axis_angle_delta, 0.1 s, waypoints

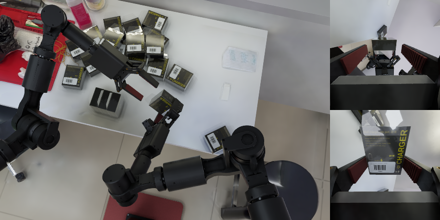R 486 -54 157, 87 -13 -48, 36 -52 77, 74. L 506 20 199, -29 -85 -44, 36 -52 77, 84. Camera 208 -105 1130, 26 6 -96, 23 -97 0

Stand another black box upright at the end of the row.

right position: 0.0 0.0 0.0; rotation: 0.15 0.05 -0.99 0.3; gripper: 6.8
left position: -0.3 -1.1 -0.6; rotation: -0.07 -0.96 -0.28 0.3; gripper: 8.6
